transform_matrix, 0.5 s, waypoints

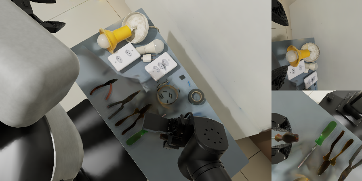R 305 -184 65, -11 13 -99, 77 64 0, 27. L 264 352 244, 78 -18 -59, -23 -97 0, 92. Camera 151 -201 971, 18 24 -95, 79 -61 0
right matrix: -0.627 0.771 -0.112 0.305 0.760 0.637 0.130 -0.184 0.172 -0.004 -0.985 0.065; gripper: 0.027
left matrix: 0.579 -0.229 0.782 0.264 -0.135 -0.974 -0.185 0.352 0.804 0.002 -0.595 0.244; gripper: 0.092

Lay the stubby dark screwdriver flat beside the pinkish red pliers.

right matrix: -0.903 0.426 -0.063 0.254 0.401 0.885 0.235 0.008 0.156 0.187 -0.970 0.076; gripper: 0.000
